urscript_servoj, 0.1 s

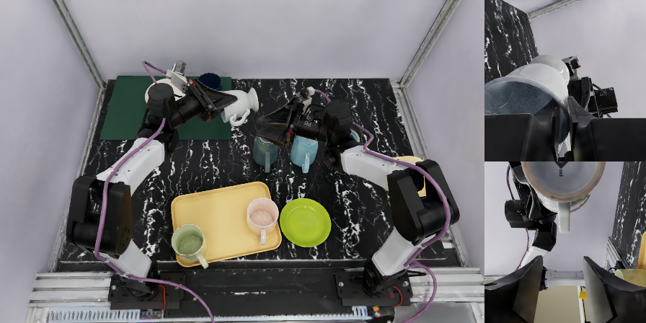R joints 21 98 56 41 -49 91, 352 -5 262, 34 94 -1, -3 0 -100, 47. L joints -13 92 62 27 38 -68, 419 75 293, 63 -78 -4, -24 -24 94, 8. Camera -164 53 958, 51 -1 -86, -1 -100 0
servoj([0.3708, 1.7153, 0.9707, 0.7204, -0.8538, 1.5837]) # right
rq_move(119) # right
servoj([-0.2344, 1.6135, 1.0861, 0.4691, 0.6553, -1.1884]) # left
rq_move(232) # left

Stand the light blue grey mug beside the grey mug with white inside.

rq_move(117) # right
servoj([-0.2331, 1.6096, 1.0912, 0.4813, 0.6521, -1.1844]) # left
rq_move(255) # left
